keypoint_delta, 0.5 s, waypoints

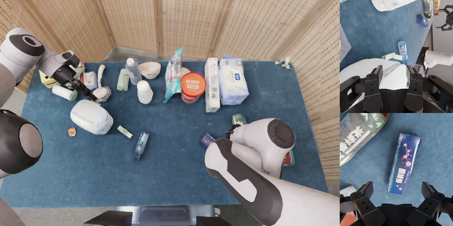R 218 726 135, -11 99 11, -49 4 -87, 85. L -316 696 320, 67 56 -48, 45 -83 -33, 42. Camera 839, 1 94 34, 100 -1 0

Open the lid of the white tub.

R498430513477505496558500461 L497440470470525478487518521
